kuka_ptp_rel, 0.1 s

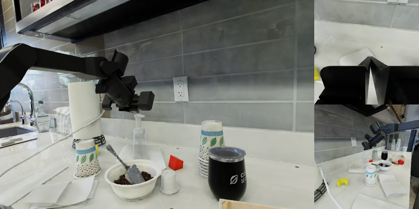R joints 21 114 112 -33 0 0, 532 209 199, 75 30 -58, 37 -93 0, 0. Camera 123 -326 284, 69 72 -10, 72 -70 -6

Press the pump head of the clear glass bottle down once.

PTP_REL {A1 -0.02, A2 -0.05, A3 -0.32, A4 0.27, A5 -0.01, A6 -0.01}
